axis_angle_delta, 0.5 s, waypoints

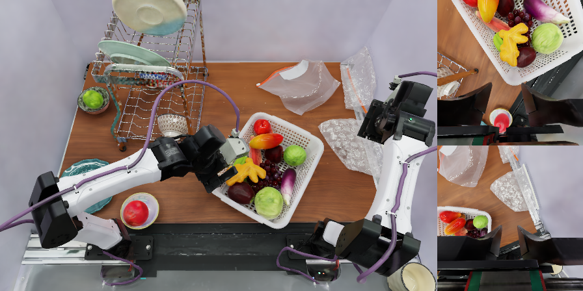R 260 -420 253, 58 -25 -77, -40 -91 0, 38. L 182 17 170, 31 -49 -81, -89 -45 -7, 71. Camera -171 13 954, 49 -1 -87, 0 -100 1

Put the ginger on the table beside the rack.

right position: 0.0 0.0 0.0; gripper: 3.7
left position: 3.4 -6.7 -1.3; rotation: -0.61 -0.74 -0.29 5.3; gripper: 7.0
